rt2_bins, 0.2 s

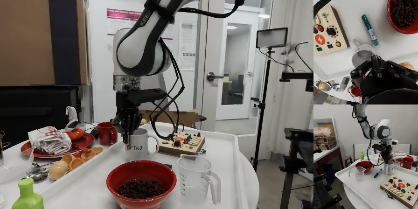R 670 -21 80, 0 0 -100, 25 97 0, 5. Camera 348 474 310, 40 -90 -18, -91 -41 2

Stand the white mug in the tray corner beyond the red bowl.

0 126 132 150 128 128 139 254
